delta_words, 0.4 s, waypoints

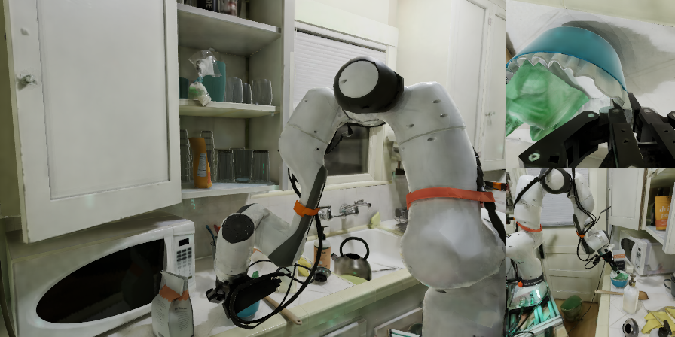R -78 457 770, -13 81 57, -84 21 -50, 10. Camera 519, 0 9 100, 100 0 0

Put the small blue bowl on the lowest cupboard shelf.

R right 12 up 181 away 38 ccw 19 close 9
